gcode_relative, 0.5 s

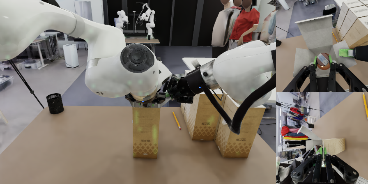R 449 -92 268, 34 72 -61, 1 -65 -76, 3. L 442 -19 246, 71 -7 -70, -9 -100 1, 41. Camera -159 -14 580, 90 4 -43, 5 -100 0

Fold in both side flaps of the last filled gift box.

T1 G91 G1 X0.1 Y0.0 Z-0.5 A0.0 B0.0 C0.0 S0.0
T2 G91 G1 X-0.3 Y-0.1 Z-0.7 A0.0 B-0.3 C0.3 S56.4
